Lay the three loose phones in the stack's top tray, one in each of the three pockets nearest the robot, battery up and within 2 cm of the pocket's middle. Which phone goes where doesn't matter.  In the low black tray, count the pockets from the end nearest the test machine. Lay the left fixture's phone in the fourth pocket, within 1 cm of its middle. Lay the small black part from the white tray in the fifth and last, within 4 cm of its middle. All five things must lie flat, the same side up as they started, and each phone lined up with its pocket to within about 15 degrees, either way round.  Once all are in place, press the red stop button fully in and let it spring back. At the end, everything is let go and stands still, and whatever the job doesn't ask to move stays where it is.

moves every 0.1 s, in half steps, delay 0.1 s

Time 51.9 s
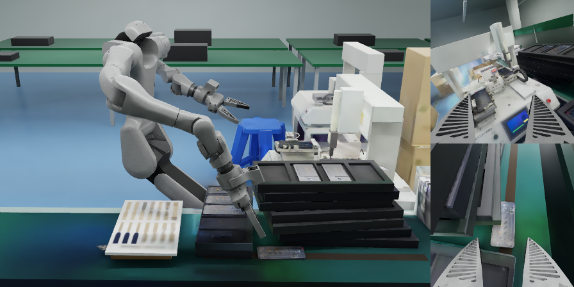C519 R540710602546589500506497400093e426602614 L536653765588534468457528414119e420593864

R506538498506508500500
R506508500
R504496501
R504496499
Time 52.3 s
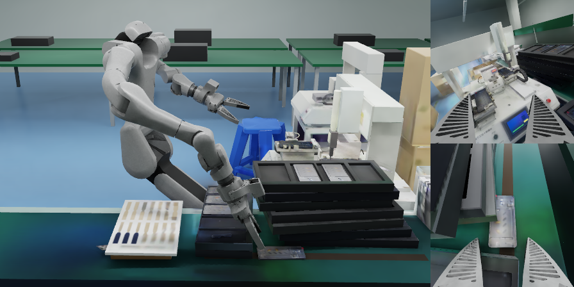C519 R540715602546589501502500400093e428606615 L536653765588534468457528414119e420593864

R504496499
R504496499
R504496499
hold
hold
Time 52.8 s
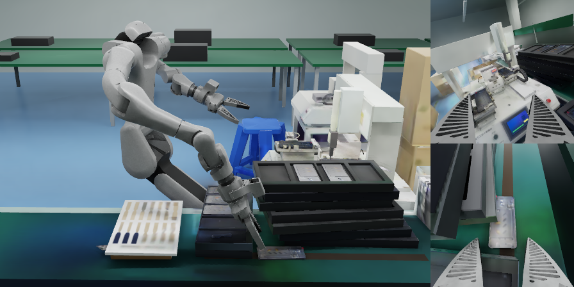C519 R541714602546589501502500400093e429606616 L536653765588534468457528414119e420593864

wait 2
R508518499
R517534500
R521546505
R522552507
R515548507
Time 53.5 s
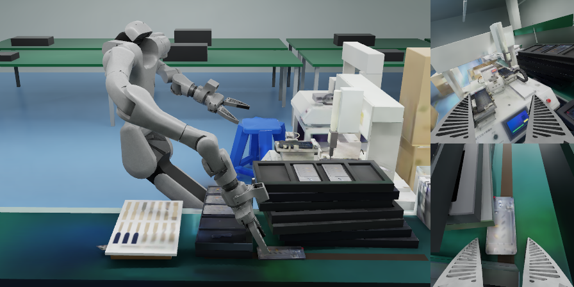C519 R545721601546589501502500400093e433609618 L536653765588534468457528414119e420593864

R511538507
R506524504
R501516504
R499510503
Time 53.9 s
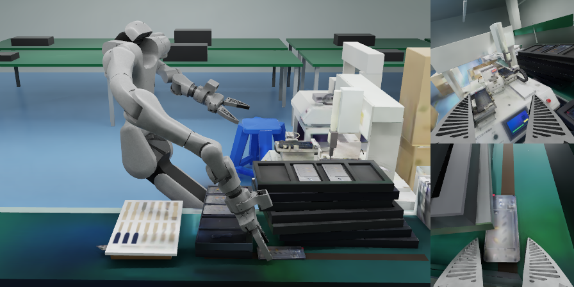C519 R547725602546589501502500400093e436612621 L536653765588534468457528414119e420593864

R496508501
R496506501
R496506501
R496506501
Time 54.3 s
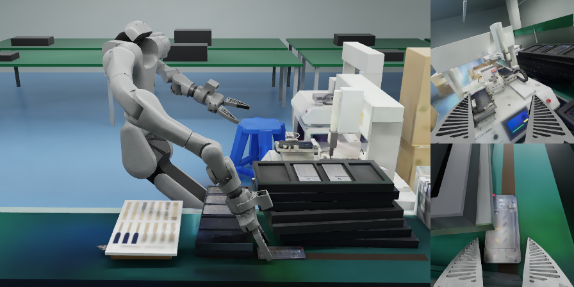C519 R547726602546589501502500400093e437613621 L536653765588534468457528414119e420593864

R496504499
R497502499
hold
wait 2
R500500500500502500466
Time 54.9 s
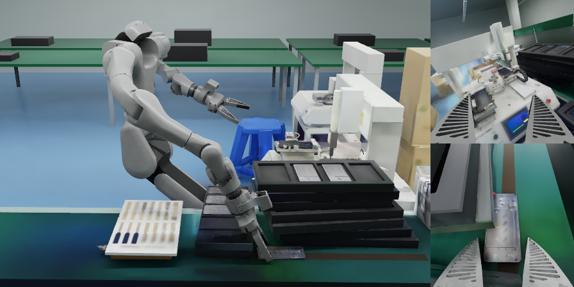C519 R547726602546589501502500400093e437613621 L536653765588534468457528414119e420593864

R500500500500502500466
R501500502500500500484
R500500500500500500489
R500498500500502500489
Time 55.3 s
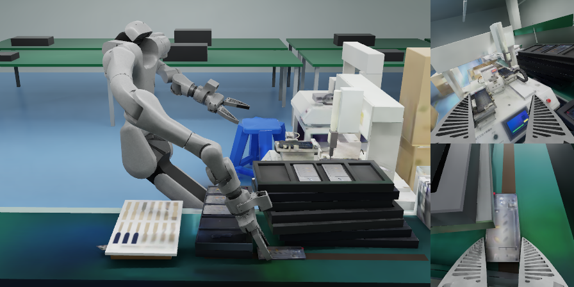C519 R547726602546589501502500400072e436613621 L536653765588534468457528414119e420593864

R500498500500500500489
hold
hold
hold
